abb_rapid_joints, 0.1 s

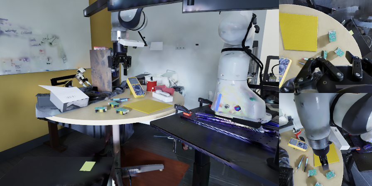R joints 15 7 16 -132 -3 140 22, 452 273 202, 2 2 -100, -16 99 1, 70. Camera -335 761 304, 77 -60 -21, -62 -79 -1
MoveAbsJ [14.6,7.4,16.4,-132.2,-2.7,140.3,22.3], vmax, fine, tool0;
g_MoveTo 70.3;

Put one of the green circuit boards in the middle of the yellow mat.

MoveAbsJ [16.2,12.6,16.0,-133.9,-7.0,146.6,24.4], vmax, fine, tool0;
g_MoveTo 69.7;
